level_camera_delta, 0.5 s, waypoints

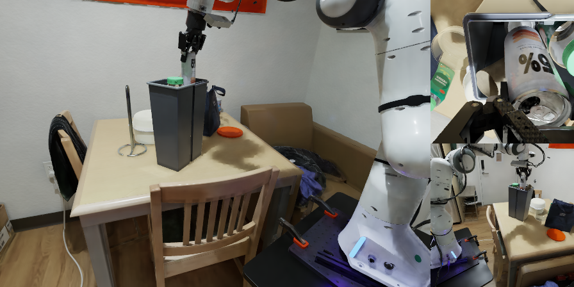R -101 86 955, -24 96 13, -49 0 -87, 56. Camera 525, 2 42 91, 100 -5 0

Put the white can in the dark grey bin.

R504529497500499500499
